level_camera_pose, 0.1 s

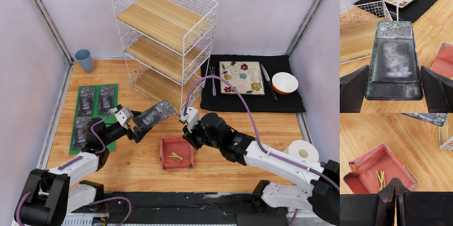R 37 816 378, -69 53 48, 57 0 82, 0. L -119 809 444, 81 6 58, 58 4 -81, 75. Camera 971, -2 86 51, 100 2 0
R509704345431553548557500582000 L470702361581506558558504419075

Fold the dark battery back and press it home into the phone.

R513691344428540557563500578000 L455711366560523576579494439035
